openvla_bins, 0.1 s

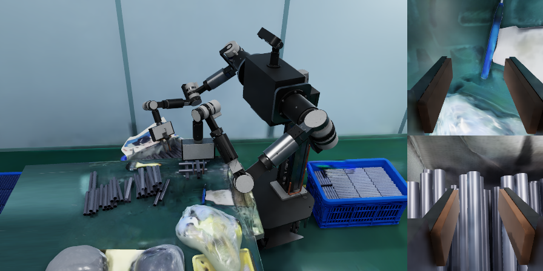R -224 88 2240, 29 94 19, -79 35 -51, 27. L -23 159 1587, 0 83 56, 100 -5 7, 36. Camera 1674, 0 -83 -56

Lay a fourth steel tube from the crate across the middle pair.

127 130 132 128 128 128 88 128 128 128 128 128 128 129
